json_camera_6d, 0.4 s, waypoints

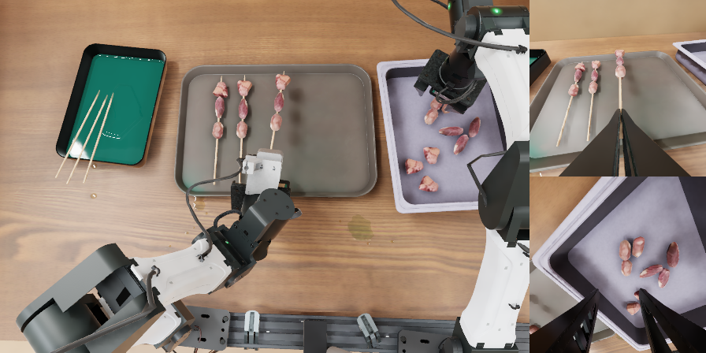R 329 -150 860, 3 23 97, 83 53 -15, 52. L 6 -16 842, 15 -68 72, 99 13 -9, 3. Camera 880, -4 -30 -95
{"right": {"position": [0.329, -0.150, 0.860], "rotation": [0.556, -0.812, 0.177, 0.831, 0.535, -0.154], "gripper": 0.052}, "left": {"position": [0.006, -0.016, 0.842], "rotation": [0.031, -0.720, -0.693, 0.988, 0.125, -0.086], "gripper": 0.003}}

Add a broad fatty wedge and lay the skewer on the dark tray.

{"right": {"position": [0.339, -0.141, 0.868], "rotation": [0.571, -0.801, 0.181, 0.819, 0.539, -0.197], "gripper": 0.052}, "left": {"position": [0.000, -0.014, 0.877], "rotation": [-0.030, -0.708, -0.706, 0.999, -0.002, -0.041], "gripper": 0.000}}
